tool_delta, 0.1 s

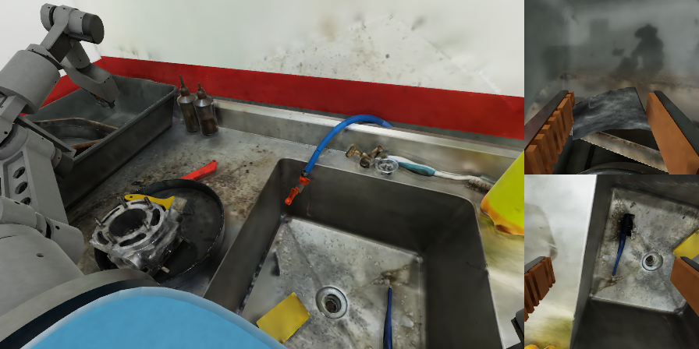R 300 355 51, 0 100 0, -98 0 17, 68. L -536 369 754, -24 88 41, 86 39 -33, 39. Base. Head 36 46. Camera 788, -4 70 72, 100 6 0

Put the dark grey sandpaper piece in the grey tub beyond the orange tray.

R500500500500500500501 L499503524500500500496 B500500500 E499500
